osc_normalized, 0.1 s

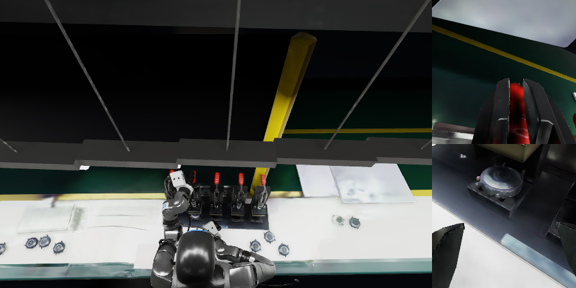R 240 2 50, 75 48 -45, 54 -84 1, 73. L 401 55 295, 95 -19 -25, -5 -88 46, 11. Camera -84 -42 1213, 57 -1 -82, -1 -100 1

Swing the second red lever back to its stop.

[0.000, 0.000, 0.000, 0.000, 0.000, 0.000, -0.80, -0.004, 0.001, 0.006, 0.004, -0.010, -0.012, 0.77]
